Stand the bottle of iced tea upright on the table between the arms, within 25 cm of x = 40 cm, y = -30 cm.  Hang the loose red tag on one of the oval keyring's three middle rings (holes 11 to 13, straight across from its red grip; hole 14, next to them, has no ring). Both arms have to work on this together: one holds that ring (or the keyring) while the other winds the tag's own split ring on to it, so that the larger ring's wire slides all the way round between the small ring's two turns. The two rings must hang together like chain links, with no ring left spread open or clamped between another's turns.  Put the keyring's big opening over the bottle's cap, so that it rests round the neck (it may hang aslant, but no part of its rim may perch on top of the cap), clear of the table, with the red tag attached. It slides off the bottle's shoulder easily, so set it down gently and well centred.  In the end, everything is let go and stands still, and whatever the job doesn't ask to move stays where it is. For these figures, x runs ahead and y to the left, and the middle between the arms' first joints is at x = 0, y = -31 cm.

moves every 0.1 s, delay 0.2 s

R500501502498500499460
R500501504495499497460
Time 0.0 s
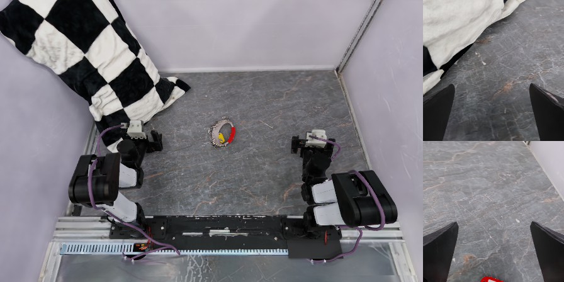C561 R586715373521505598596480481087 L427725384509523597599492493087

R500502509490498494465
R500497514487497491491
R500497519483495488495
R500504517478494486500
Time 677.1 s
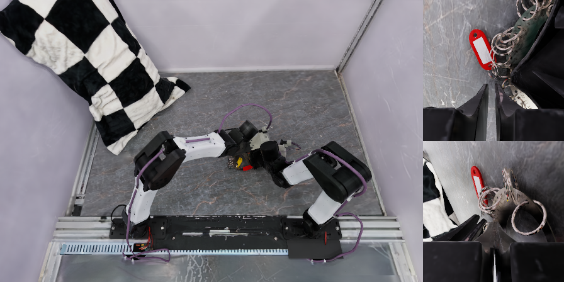C561 R523737370466557575523582448000 L517735374532581549529541413007

R500511489495497498500 L502500499
R500511489495497498500
R500511489495497498500
R500511489495497498500
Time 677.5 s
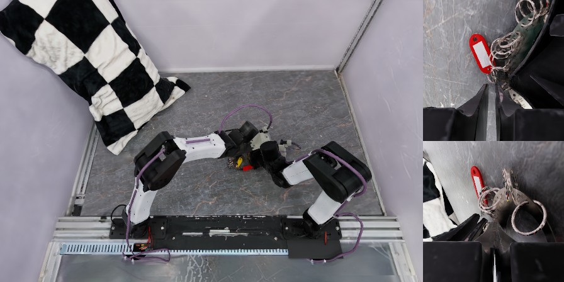C561 R523737370466557575523582448000 L518735374534580550531541414007

R500511489495497498500
R500511489495497498500
R500511489495497498500 L501501499499500501505
R500511489495497498500 L502501500499500502505
R500511489495497498500 L503501500499499503500
R500511489495497498500 L506501500498499504500
R500511489495497498500 L506502500498499504500
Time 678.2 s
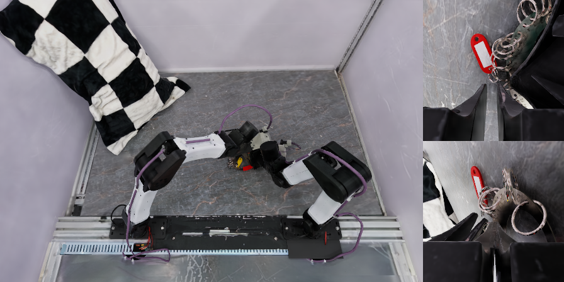C561 R523737370466557575523582448000 L518735374533580550531541414011

R500511489495497498500 L504506501497498505500
R500511489495497498500 L498513500497498506500
R500511489495497498500 L495517500496498507500
R500511489495497498500 L495518499497499507500
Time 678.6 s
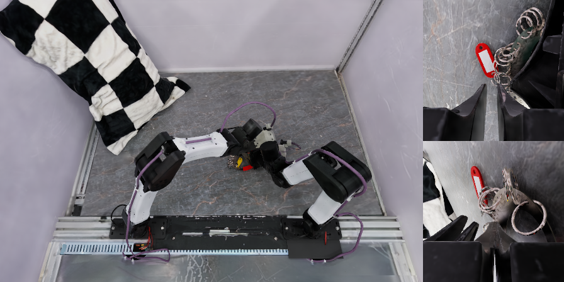C561 R523737370466557575523582448000 L521731374535579551532541414011

R500511489495497498500 L496518500497499506500
R500511489495497498500 L496515500498499505500
R500511489495497498500 L497509500499499503500
R500511489495497498500
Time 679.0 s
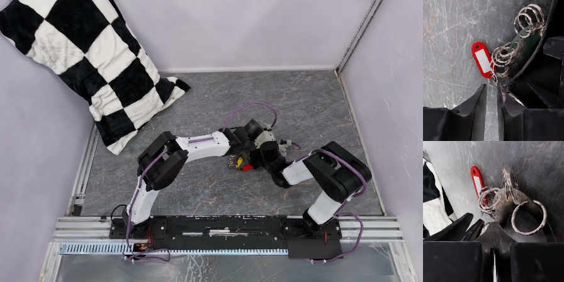C561 R523737370466557575523582448000 L521734374531581549531540414011

R500511489495497498500
R500511489495497498500
R500511489495497498500
R500511489495497498500
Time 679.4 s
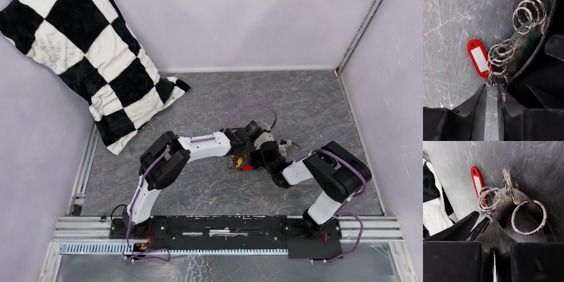C561 R523737370466557575523582448000 L520735374529582549531540414011

R500511489495497498500
R500511489495497498500
R500511489495497498500 L501500501500500501500
R500511489495497498500
R500511489495497498500 L501501501499499503500
R500511489495497498500 L499503500499499504500
R500511489495497498500 L498504500498498504500
R500511489495497498500 L497505498498499504500
R500511489495497498500 L497505497498499503500
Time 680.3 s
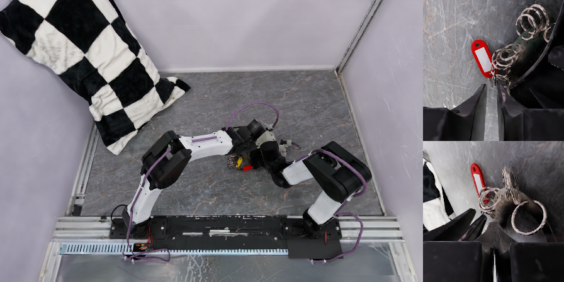C561 R523737370466557575523582448000 L521735375528582549531541414011

R500511489495497498500 L497505496498500503500
R500511489495497498500 L497505496
R500511489495497498500 L498505496
R500511489495497498500 L498505496
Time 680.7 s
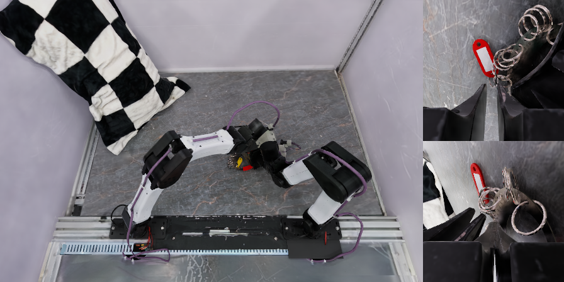C561 R523737370466557575523582448000 L521735375526583549531541414011

R500511489495497498500 L498505497
R500511489495497498500 L498504497
R500511489495497498500 L499504497
R500511489495497498500 L499504497
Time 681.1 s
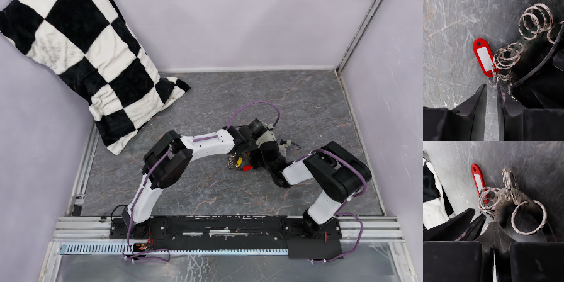C561 R523737370466557575523582448000 L520735375525583549531541414011

R500511489495497498500 L499504497
R500511489495497498500 L499504497
R500511489495497498500 L499504497
R500511489495497498500 L499504498
R500511489495497498500 L499504498
R500511489495497498500 L499504498
R500510489495497498500 L499503498
R501510490495498498500 L499503498
R501511490495498497500 L499503498
R501510490495498497500 L499503498
R501510490495498497500 L499503498
R501510490495498498500 L499503498500501499500
R501510490495497498500 L500503498
R500510490495497498500 L500503498500502497500
R501510490495498497500 L501502498500502495500
R501510490495498497500 L501502497500503494500
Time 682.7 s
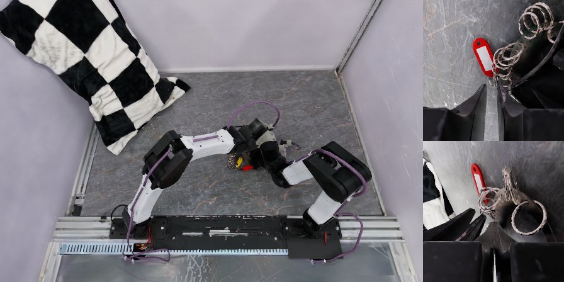C561 R523737370466557575523582448000 L520735375525583549531541414011

R501510490496498497500 L501502497499504493500
R501510490496498497500 L502502496498505493500
R501510491496498498500 L503501496498505492500
R501510490496498498500 L504499496499505492500
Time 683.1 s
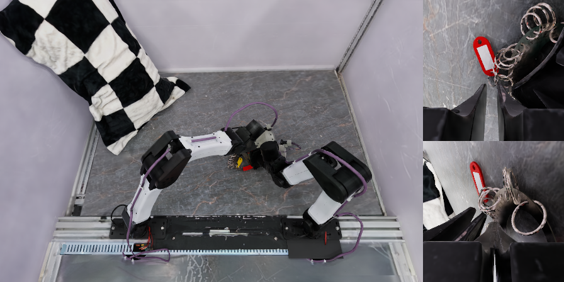C561 R523737370466558574523582447000 L520735376528582551533541415011

R501510491496498497500 L506496496499506492500
R501510491496498497500 L507494495499506493500
R501510491496498497500 L507493495499506495500
R501510491496498497500 L506493495499505496500
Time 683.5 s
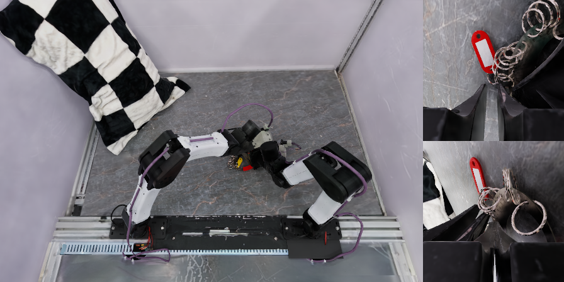C561 R523737370466557575523582448000 L519737376532580550534540415011

R501510491496498497500 L506493495499505496500
R501510491496498497500 L505493495499505496500
R501510491496498497500 L506493495499505496500
R501510491496498497500 L505493495499504496500
R501510491496498497500 L505493495499504496500
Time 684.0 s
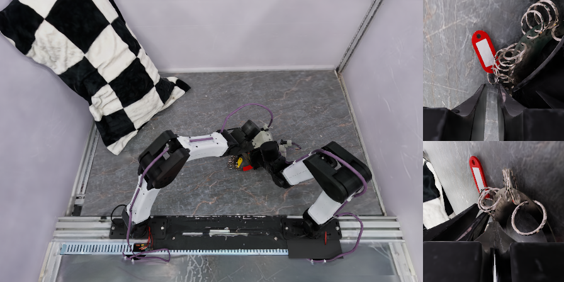C561 R523737370466557575523582448000 L520737376533580550533540415011

R501510491496498497500 L505493495498504496500
R501510491496498497500 L505493495498504496500
R501510491496498497500 L505493495498504496500
R501510491496498497500 L505493495498504496500
R501510491496498497500 L505493495499504496500
R501510491496498497500 L505492495497504495500
R501510491496498497500 L504491495495504494500
R501510491496498497500 L503490495492505492500
R501510491496498497500 L502489495489505491500
R501510491496498497500 L501488496487504489500
R501510491496498497500 L501487495486504489500
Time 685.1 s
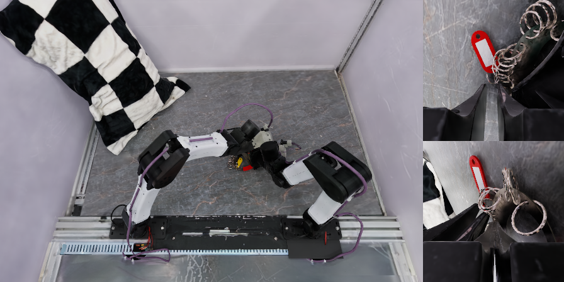C561 R523737370466557575523582448000 L520737376535580549533539414011

R501510491496498497500 L500486496486503489500
R501510491496498497500 L499484496486502489500
R501510491496498497500 L499483496486501490500
R501510491496498497500 L498482496487501490500
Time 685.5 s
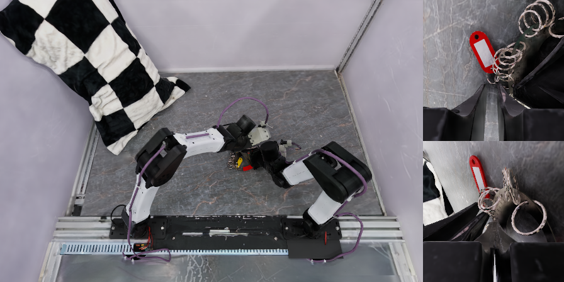C561 R523737370466557575523582448000 L520737376541582541532529410011

R501510491496498497500 L498482497490500492500
R501510491496498497500 L499482499494500493500
R501510491496498497500 L499482499496500494500
R501510491496498497500 L498482501497499495500
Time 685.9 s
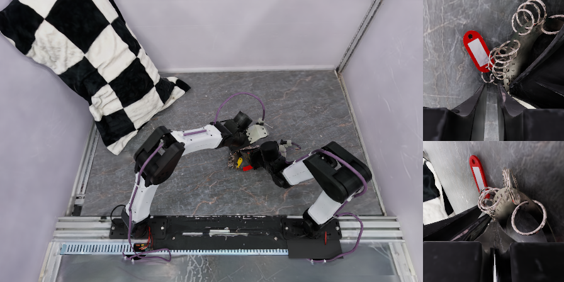C561 R523737370466557574523582447000 L520737375546583532532518407011

R501510491496498497500 L498482502497499496500
R501510491496498497500 L499482500498499496500
R501510492496498497500 L500483501499499497500
R502510493496499497500 L502483502501499497500
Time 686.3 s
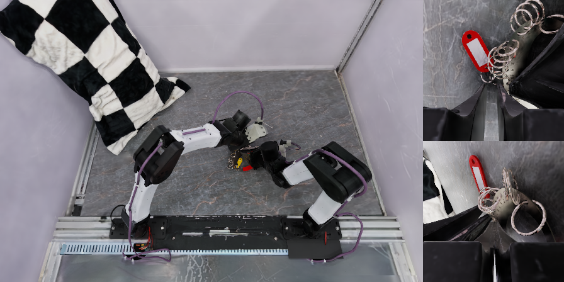C561 R522737369465558574523582447000 L520737374547583529532515406011

R503510493496499497500 L503486504503499497500
R503510493497499497500 L505489506503500497500
R503510493497499497500 L506491507504500497500
R503510493497499497500 L506493508504500497500
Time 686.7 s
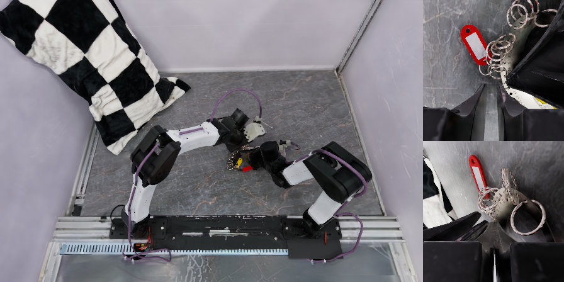C561 R522737369464558573524582447000 L518735373547584527533511406011

R503510493497499497500 L506493509505500498500
R503510493497499497500 L505493509505500498500
R503510493497499497500 L505493509505500498500
R503510493496499497500 L504494509504499498500
R503510493496499497500 L503495507504499498500
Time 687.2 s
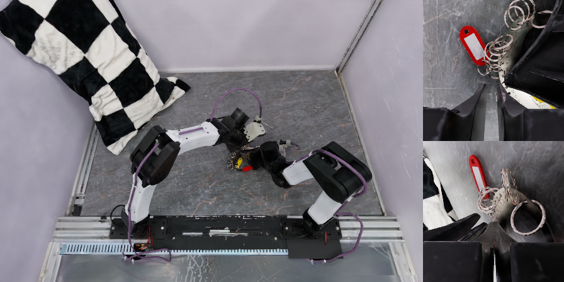C561 R522737369464558573524582447000 L519734372548584526533511406011

R503510493497499497500 L502496506503499499500
R503510493497499497500 L500498504
R503510493497499497500 L499500502
R503510493497499497500
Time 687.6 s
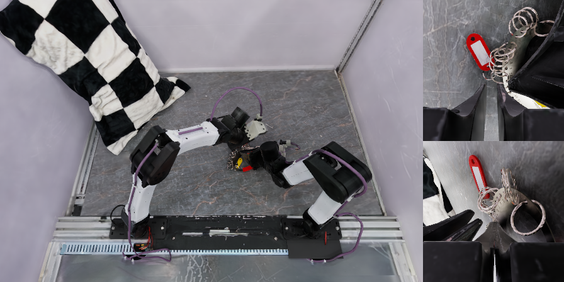C561 R522737369464558573524582447000 L520733374549582529533513407011

R503510493496499497500
R503510493497499497500
R503510493497499497500
R503510493496499497500 L501500501498500501489
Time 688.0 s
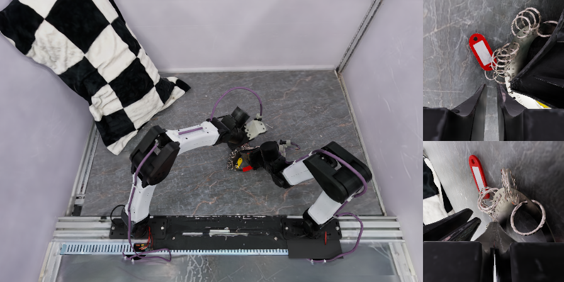C561 R522737369464558573524582447000 L520733374549582530534513407011

R503510493497499497500 L501499502497500501489
R503510493497499497500 L502498505494500501494
R503510493497499497500 L500503504490500503500
R503510493496499497500 L499512503485501505500
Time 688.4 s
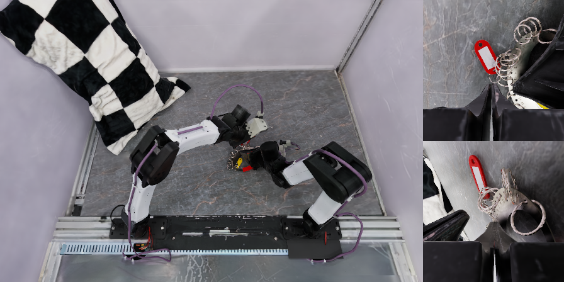C561 R522737369464558573524582447000 L522729376551580531534515407000

R503510493497499497500 L500524501481501507500
R503510493497499497500 L499535496477502510500
R503510493497499497500 L497540491476502511500
R503510493496499497500 L494538486479501510500
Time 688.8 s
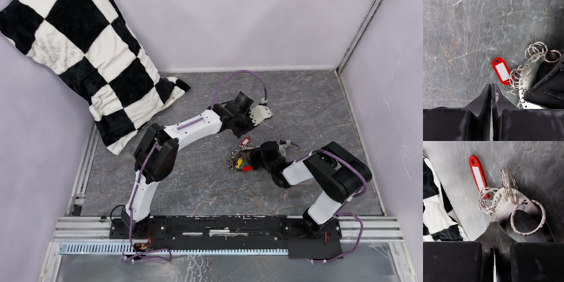C561 R522737369464558573524582447000 L526722383553579530535512407000

R503510493496499497500 L492537484481501508500
R503510493497499497500 L491536483483500508500
R503510493497499497500 L494533486485500506500
R503510493497499497500 L494535488487500506500
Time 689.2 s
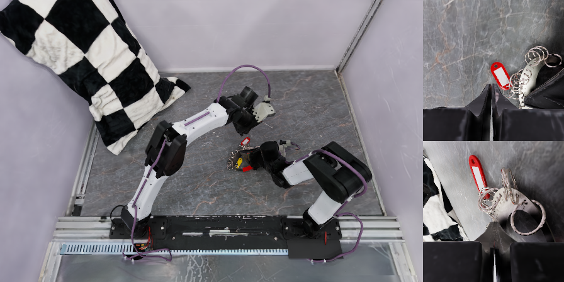C561 R522737369464558573524582447000 L528725384550584521533504406000

R503510493497499497500 L494535488487500506500
R503510493497499497500 L494535489488500505500
R503510493497499497500 L495534490489500505500
R503510493497499497500 L494533489489500505500
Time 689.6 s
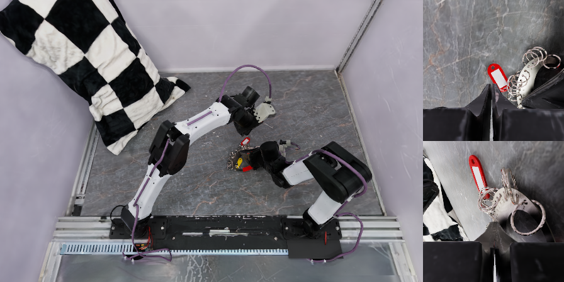C561 R522737369464558573524582447000 L529727384549585518533501406000

R503510493497499497500 L494531489490500505500
R503510493496499497500 L493529489490500504500
R503510493496499497500 L492528489490499504500
R503510493497499497500 L492528488490500504500
